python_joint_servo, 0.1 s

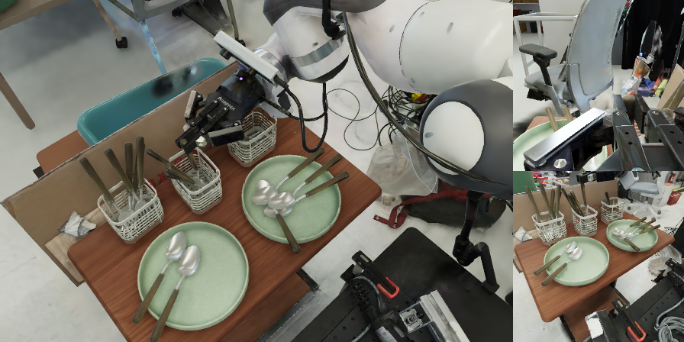R joints -31 56 20 -73 55 83 52, 663 59 220, -12 98 -13, 99 12 0, 15. Camera 236 252 822, 42 -35 -84, -64 -77 0
arm.servo_j([-0.539, 0.971, 0.343, -1.282, 0.955, 1.455, 0.911])
arm.gripper.move(0.015)

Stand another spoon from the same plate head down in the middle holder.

arm.servo_j([-0.528, 0.962, 0.331, -1.295, 0.937, 1.480, 0.898])
arm.gripper.move(0.000)
